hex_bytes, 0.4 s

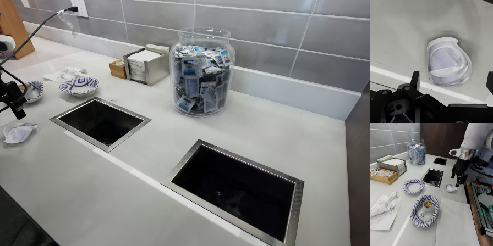R -482 314 443, 0 100 -2, -98 1 22, 87. Camera 389, 1 60 80, 100 -1 0

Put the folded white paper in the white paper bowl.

7FF80580080B7F37F6015
